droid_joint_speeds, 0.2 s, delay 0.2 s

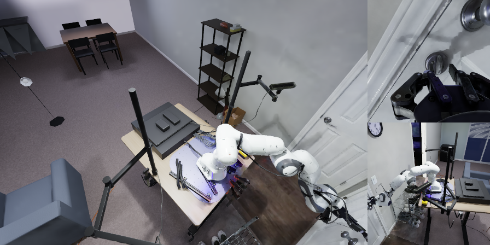R joints 41 86 -20 -51 -116 137 120, 347 -820 9, -8 -99 -10, 82 -1 -58, 39. Camera -542 -226 1141, 47 49 -73, 73 -68 0

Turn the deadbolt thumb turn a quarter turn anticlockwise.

[-0.02, -0.01, 0.05, 0.00, -0.03, -0.01, -0.02, 0.55]
